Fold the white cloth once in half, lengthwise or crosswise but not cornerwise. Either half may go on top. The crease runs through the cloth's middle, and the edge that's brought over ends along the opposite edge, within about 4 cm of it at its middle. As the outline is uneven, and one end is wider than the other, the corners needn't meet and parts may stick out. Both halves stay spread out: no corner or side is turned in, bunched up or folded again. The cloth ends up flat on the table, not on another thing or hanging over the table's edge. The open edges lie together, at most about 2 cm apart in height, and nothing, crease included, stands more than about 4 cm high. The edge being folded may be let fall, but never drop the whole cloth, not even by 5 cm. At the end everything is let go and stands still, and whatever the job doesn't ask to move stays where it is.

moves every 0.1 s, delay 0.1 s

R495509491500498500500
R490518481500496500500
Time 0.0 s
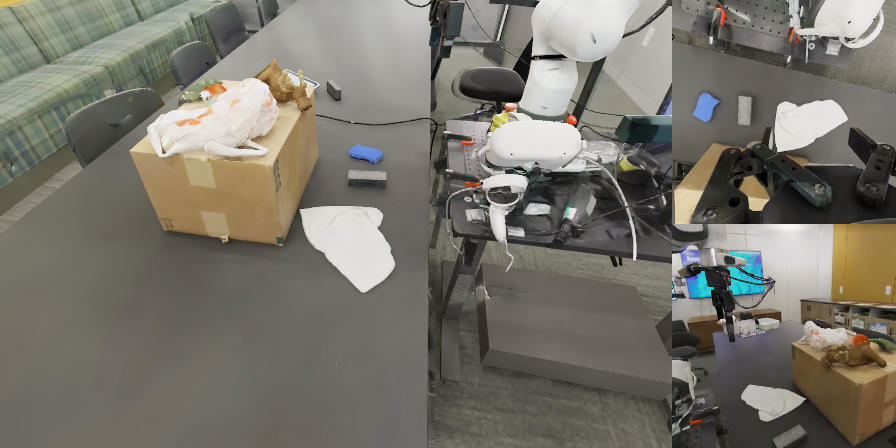C542 R563565458500600497502497400084e680483477

R485528472500494500489
R482534465500492500489
R481537462500492500491
R486528471499494499500
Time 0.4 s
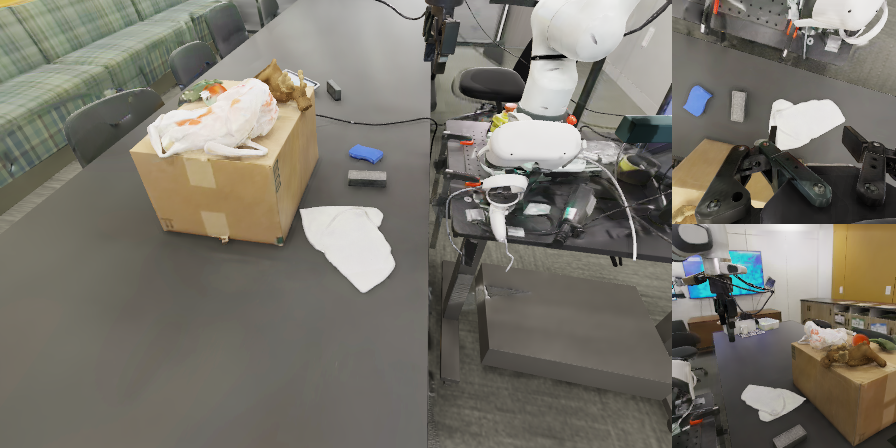C542 R559571451500600499508499400073e675481477

R486527471499495499492
R484527470499495500492
R481529465499494500495
R485523470499495500500
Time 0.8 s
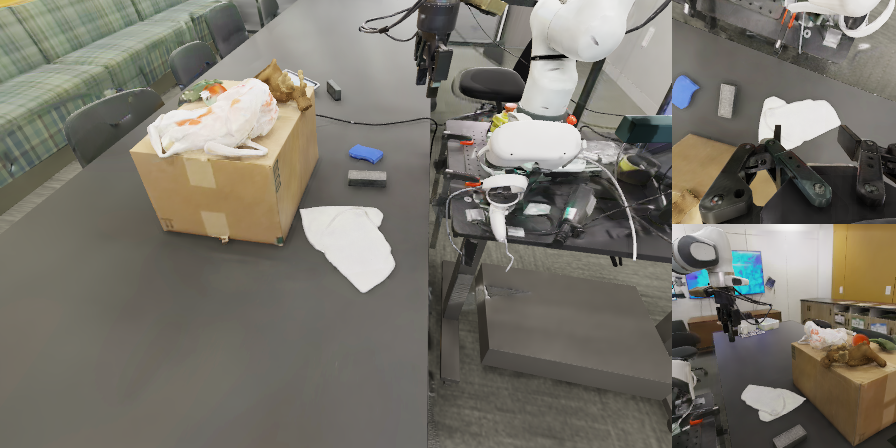C542 R556580444500600499515499401065e666477476

R484524468498495499493
R482525467498495500492
R480529463499494500493
R483523470499495500500
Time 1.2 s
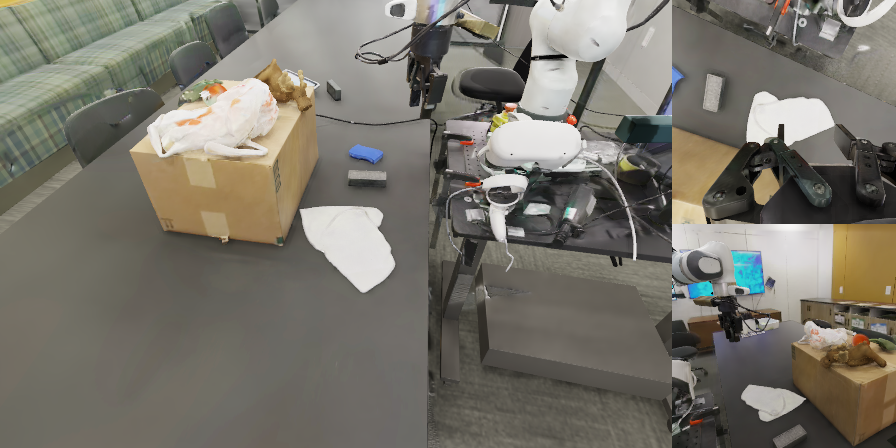C542 R552588437500600499521499402058e656475474

R483526470500495499493
R480527470500494500493
R478531467500494500495
R482525472500495500500
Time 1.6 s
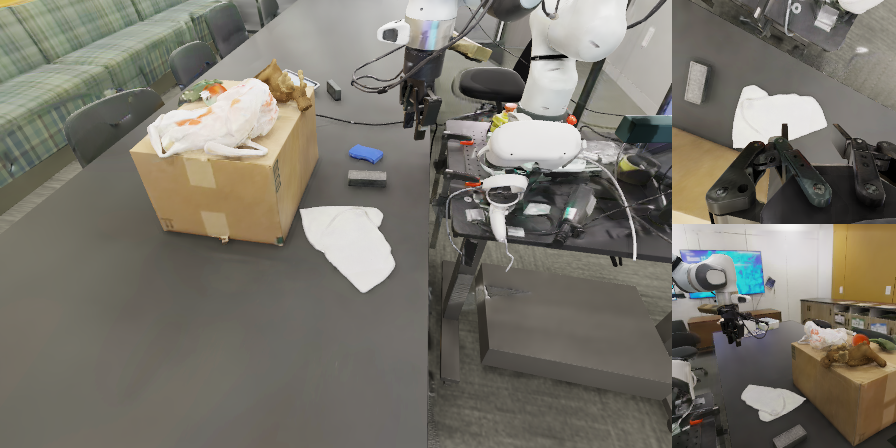C542 R549596429500600498527498404050e645474472

R482527471500495499493
R481529471500495500493
R479532468501494500493
R482526473500495500500
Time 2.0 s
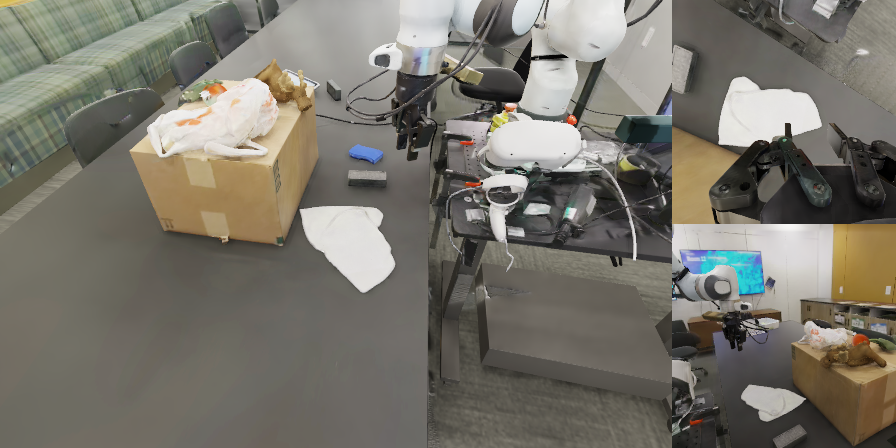C542 R545605422500600499533499405043e632475471

R482529472500495500493
R481531471500495500493
R480535468500494500494
R484529472499496500500
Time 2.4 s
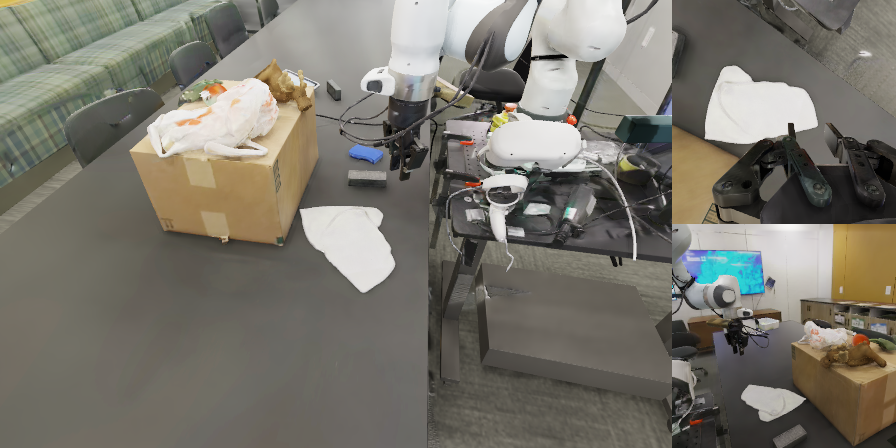C542 R541613416500600500538500408036e620478469

R484531471499495500500
R482533472500495500500
R480537471500494500500
R483530476500496500500
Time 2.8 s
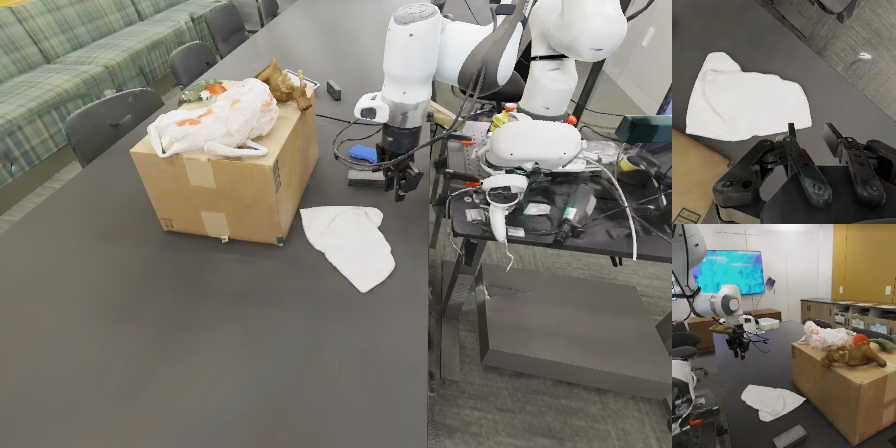C542 R538622409501600499544499410036e608482467

R482534477500496500500
R482537477500495501500
R480541475500494501500
R484533479500495501500
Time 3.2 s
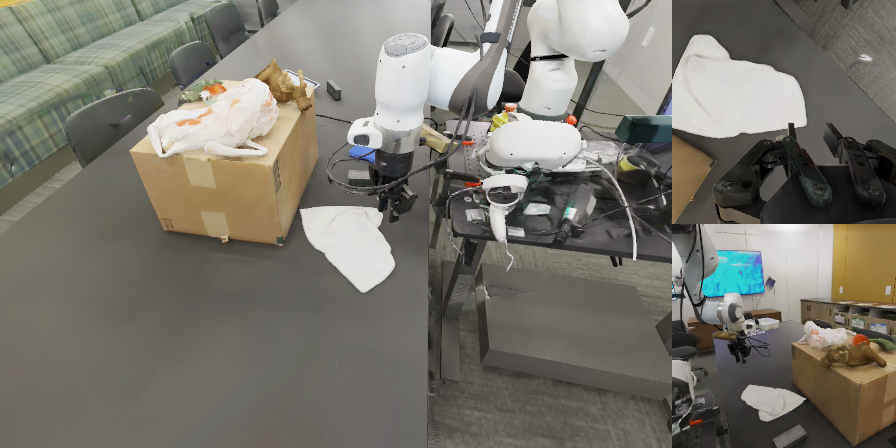C542 R535633402501600499550499413036e597490464

R484536480500495501500
R483539482501495501500
R483542482501494502500
R485536484501496502500
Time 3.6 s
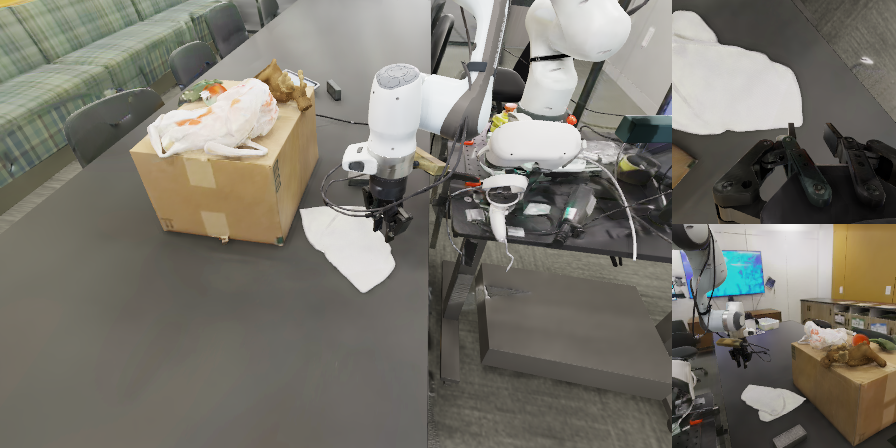C542 R533643397502600499555499417036e589497460

R487534487500496502500
R488530490500497502500
R489526493501497502500
R489522494501497502500
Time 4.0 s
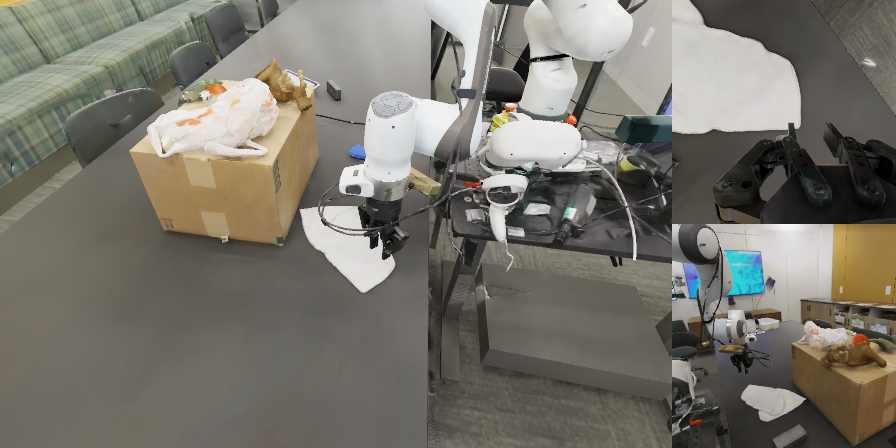C542 R532652395502600499558498419036e584503457

R490519494501497502500
R491516495501498502500
R491514496501498502500
R491513496500498502500
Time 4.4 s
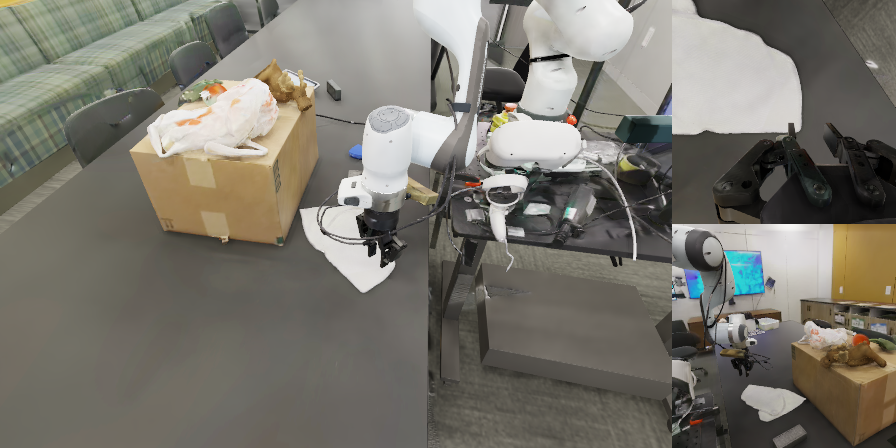C542 R531657394502600500560498420036e581508455

R491512496500498502500
R492512497500497502500
R492509498501498502500
R493507498501498502500
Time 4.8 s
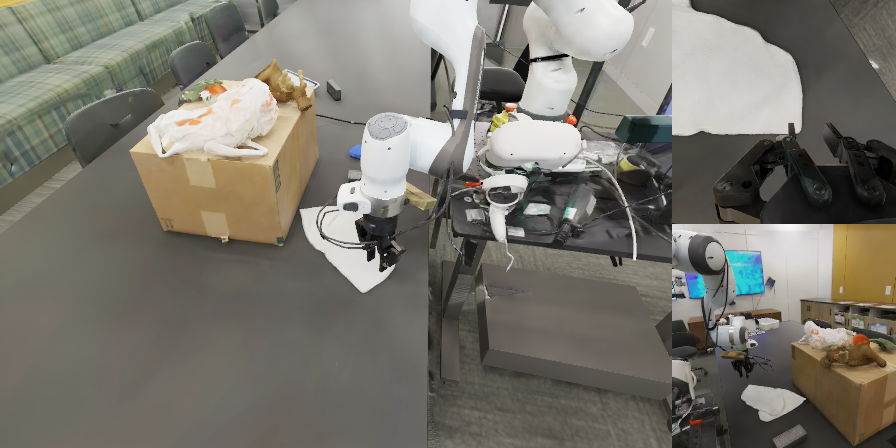C542 R531660393502600499561498420036e580510455

R493504498501498502500
R493502498501498502500
R493502499
R493502500
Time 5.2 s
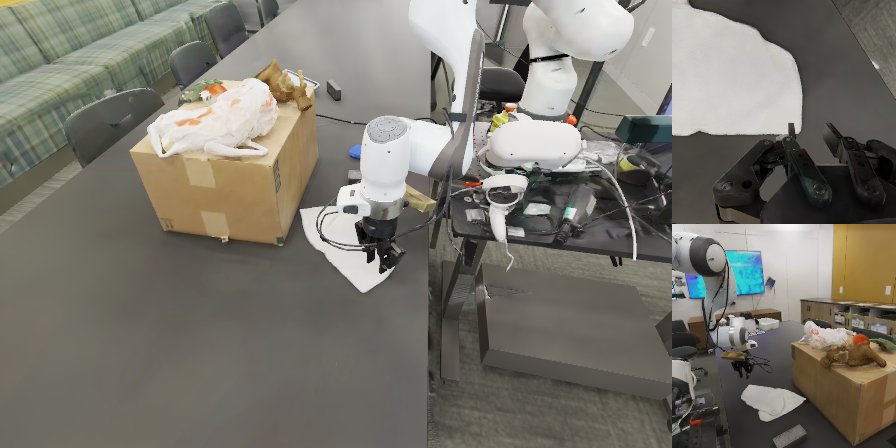C542 R530661393502600500561498421036e579511454

R495502500
R497502499
R498501499
hold
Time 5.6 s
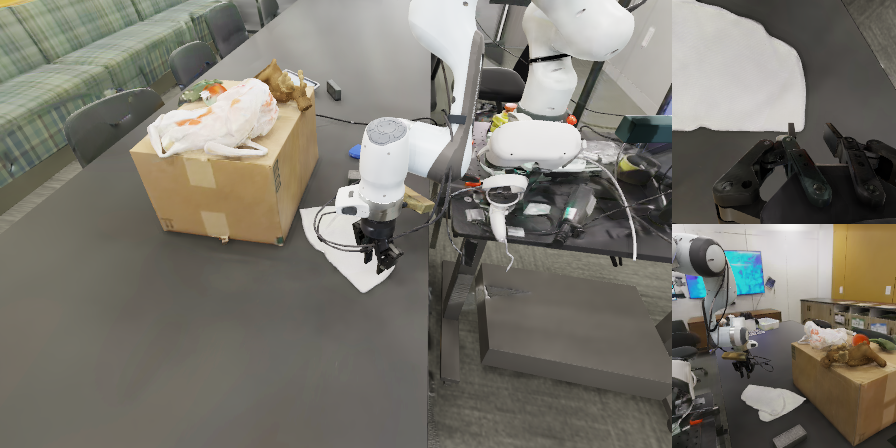C542 R529661393501600500562500421036e579511453

hold
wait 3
R499510500
R498521500
R497529499
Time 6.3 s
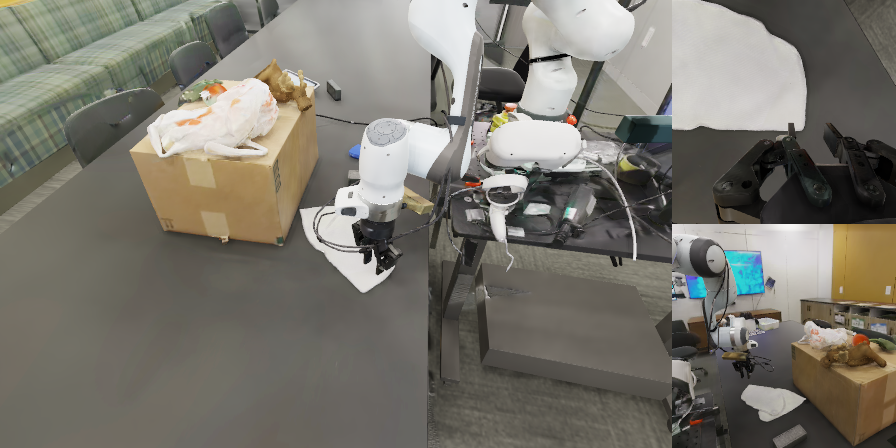C542 R529662393500600500562500422036e579512453

R497532498
R497530497
R497524497
R497519496
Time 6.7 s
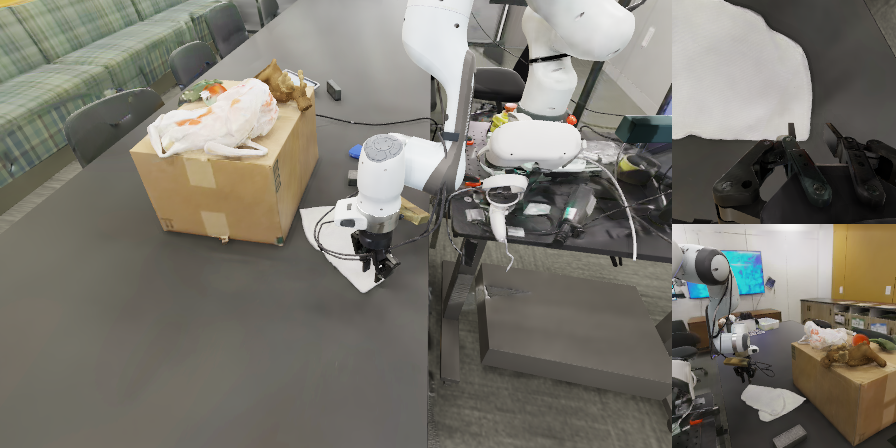C542 R529670393501600500563500422036e576517451

R497514497
R497510497
R498509497
R498509498
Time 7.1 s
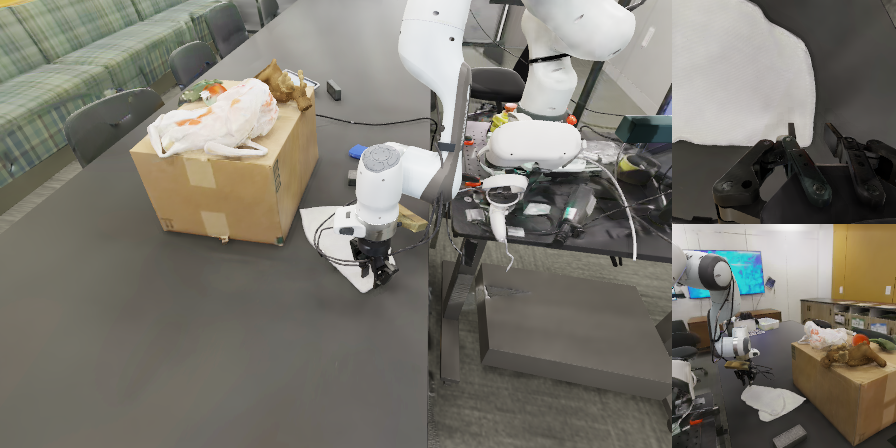C542 R528675393501600500563500422036e575521449

R499510498
R499509498
R499506498500501501465
R499503498500501501465
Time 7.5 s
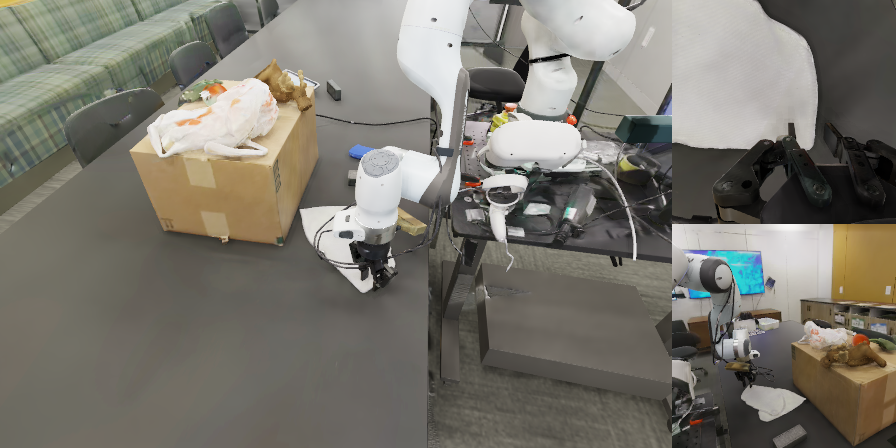C542 R528677393501600500563500422034e574523449

R500501499500501500468
R500500499500502500477
R500500499500502500486
R501500500500502500491
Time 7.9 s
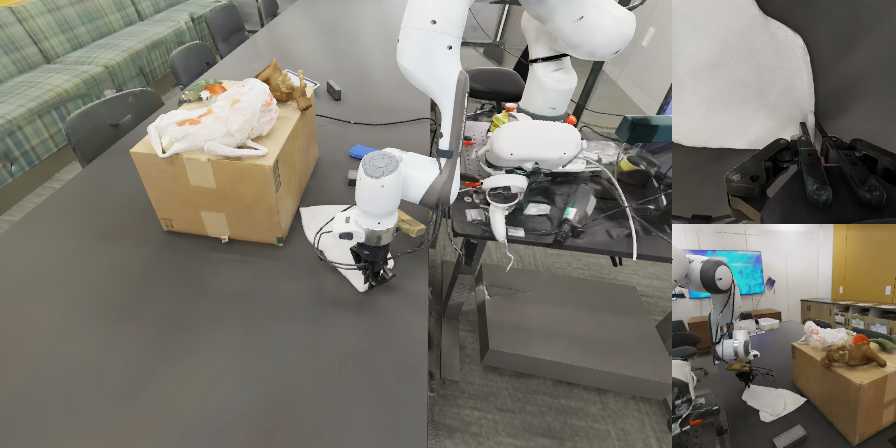C542 R528677393500600500563500423009e574524448

R501501500500501500491
R501501500500501500491
hold
hold
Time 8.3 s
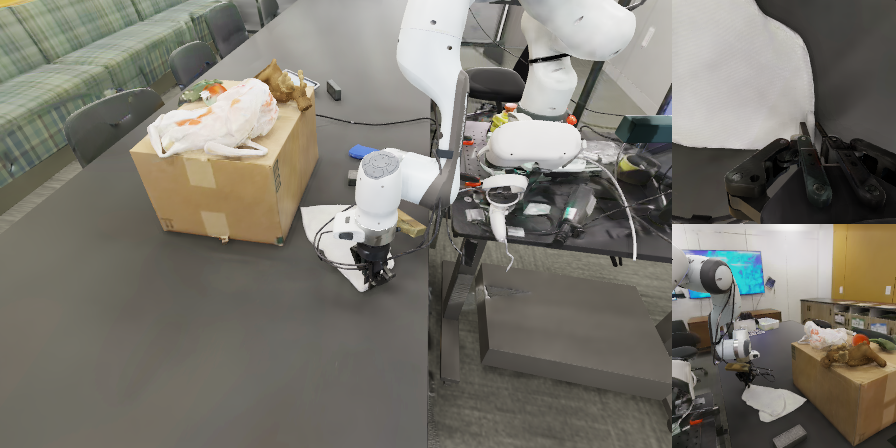C542 R528678393501600500562500422009e574524448

hold
hold
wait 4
R499487501499501503491
R498474502498503506491
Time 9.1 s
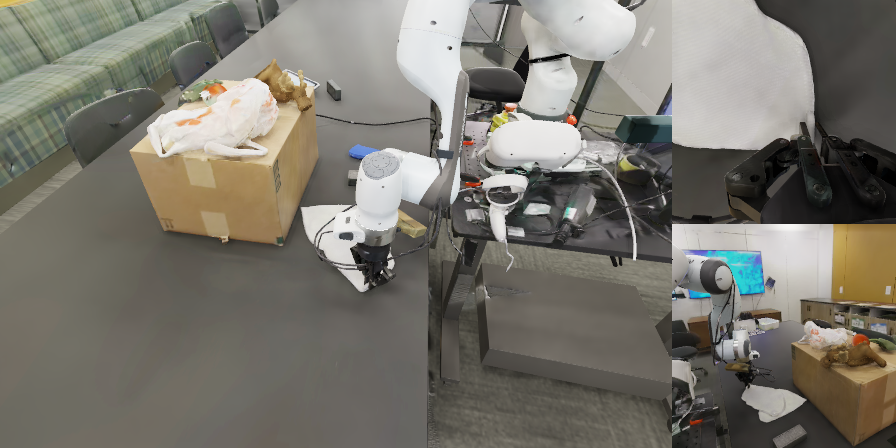C542 R528678392500600500562500422009e574523448

R498454509498507509491
R500436518498511510491
R501424531498516509491
R505437531499512506491
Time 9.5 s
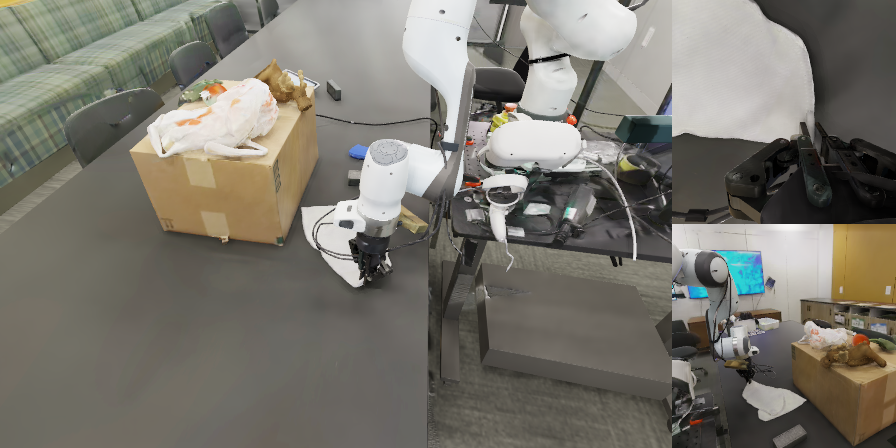C542 R524669392491600496556502417009e578517448

R506437539499515505491
R506441548498518504491
R504441557497522503491
R504448561496522502491
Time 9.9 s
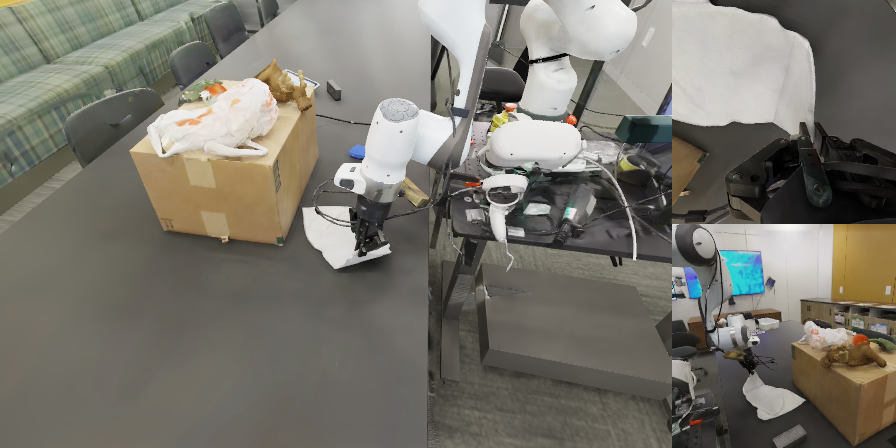C542 R521653400484599496543503410009e585504452

R505455560496521500491
R506463558496519499491
R509475543497514499491
R509481541497513498491
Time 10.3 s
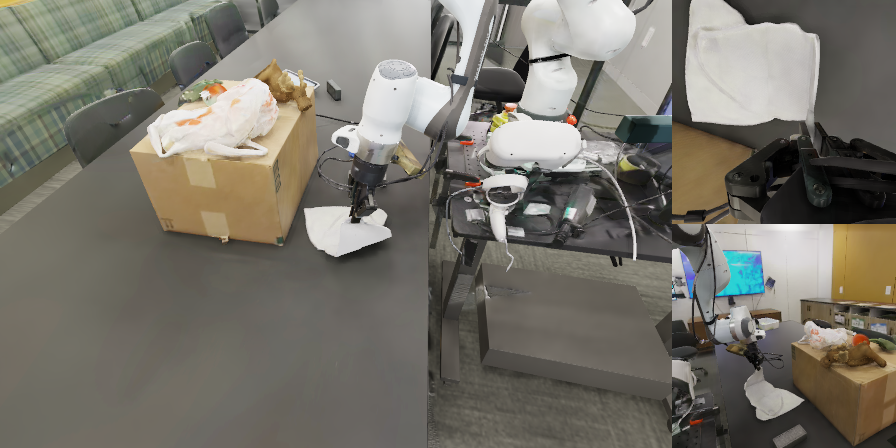C542 R518642416481598496524501403009e592494460

R508485542497514498491
R506486548497516497491
R506488539497512498491
R505492542498511498491
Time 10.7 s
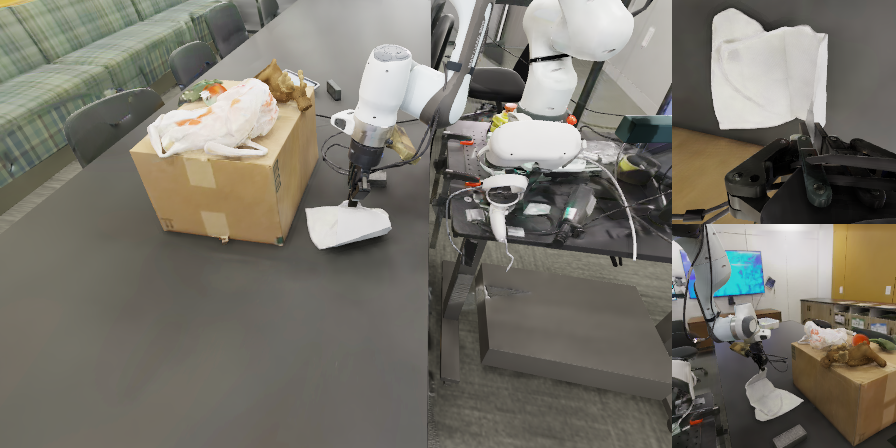C542 R516639427481598497510499401009e594491465

R505495543498511497491
R504498548497512496491
R505498538498509497491
R505502539498508497491
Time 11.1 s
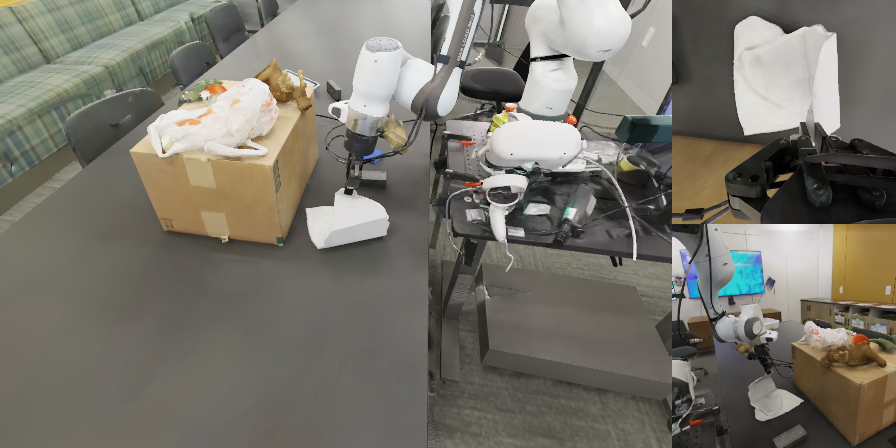C542 R514639440483598498496497400009e594490470

R506507538498507496491
R505512542498508495491
R505510533498506496491
R504517532498505495491
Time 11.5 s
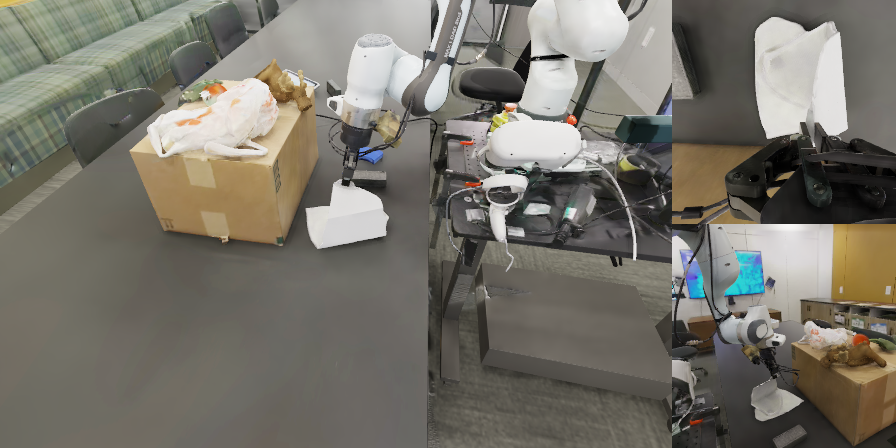C542 R514641450484599499488497401009e593491473

R504523530498505495491
R502529533498505494491
R500524525498503496491
R497529524499502496491
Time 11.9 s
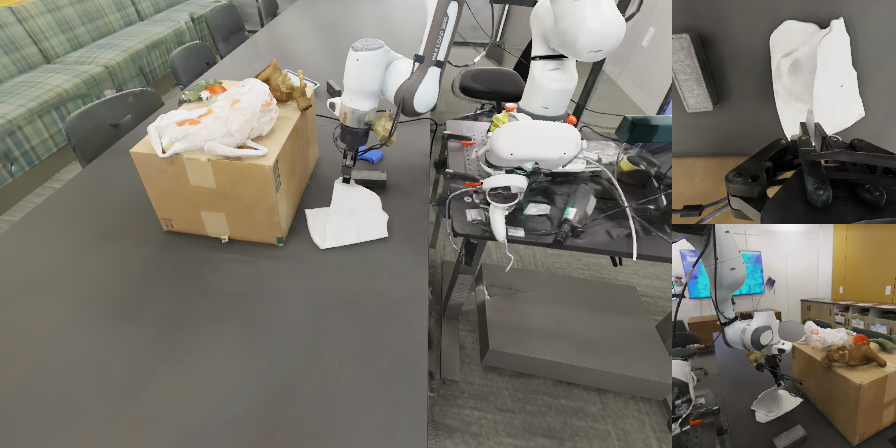C542 R515647460488599499481497402009e589493476

R496533523499502495491
R496539525499502494491
R496532521499501495491
R496533518499501495491
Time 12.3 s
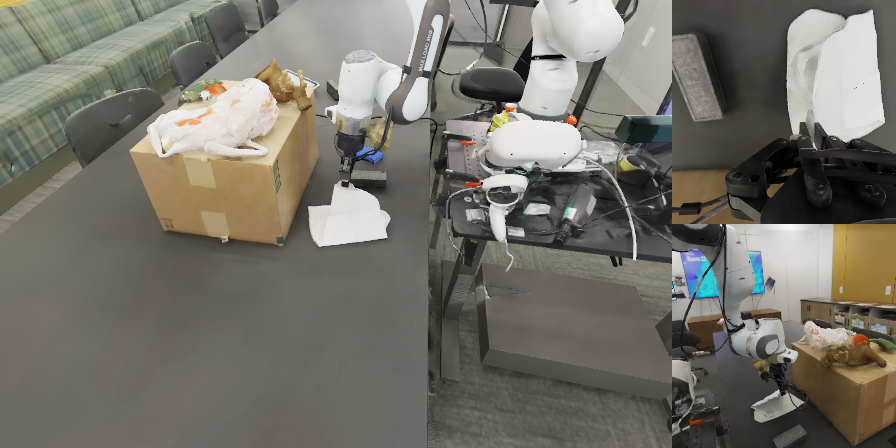C542 R514655466492600500478498403009e583499478

R497531514499501495491
R497530512499500496491
R498528510499500496491
R498523509499500496491
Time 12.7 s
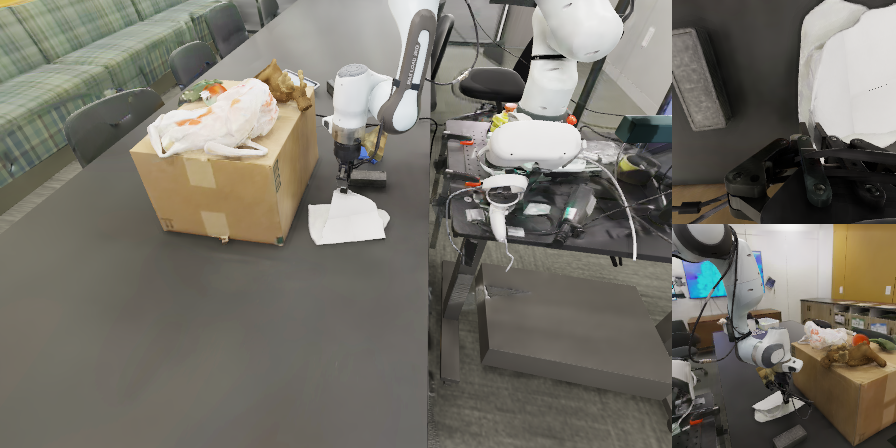C542 R513664470495600501476500403009e578505480

R498519507498500497491
R499516505498499497491
R499513505498499497491
R500512504498499497491
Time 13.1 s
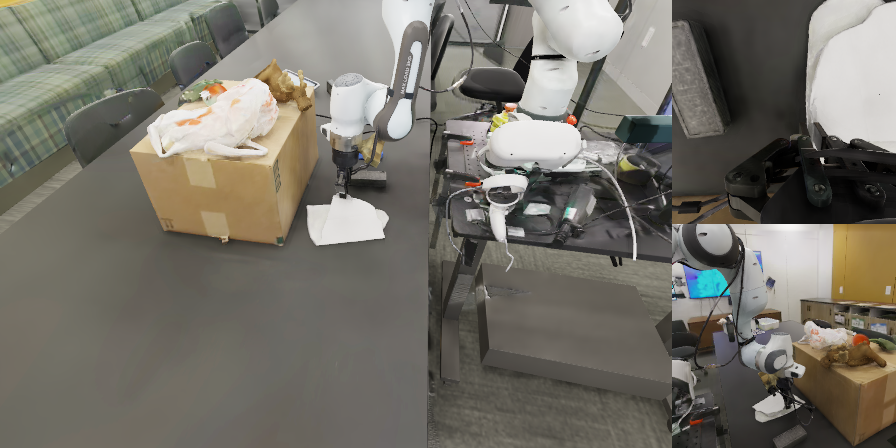C542 R513670472497600501476500403009e574510480

R501511503499500497491
R501511503499500497491
R501510503499500497491
R502507503499500497491
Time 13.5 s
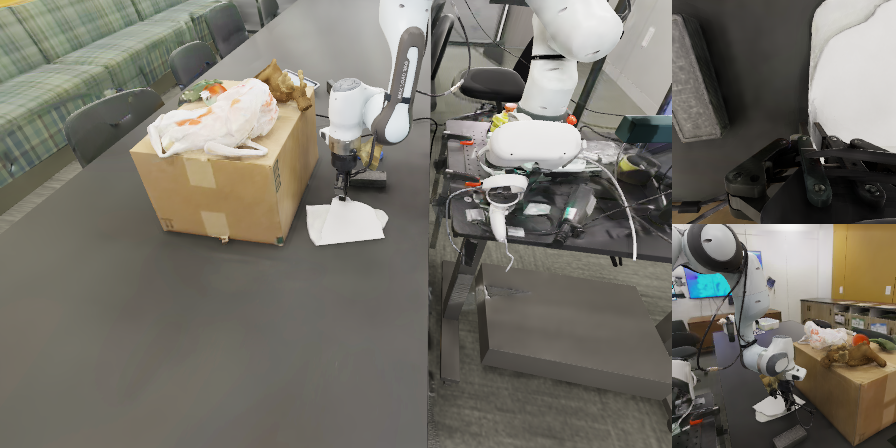C542 R512673472498600501476500403009e573512481

R502504503
R502502502
R502501502
R503500502
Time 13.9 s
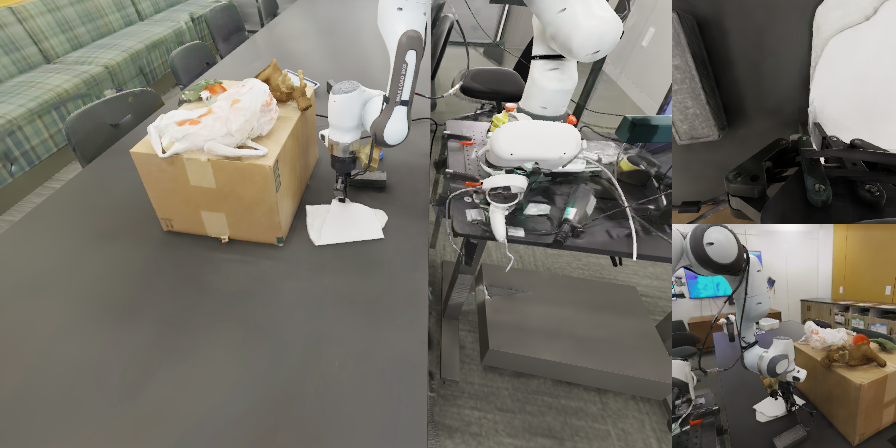C542 R512674473498600501475500403009e572514481

R503500502
R503500501
R502500500
hold
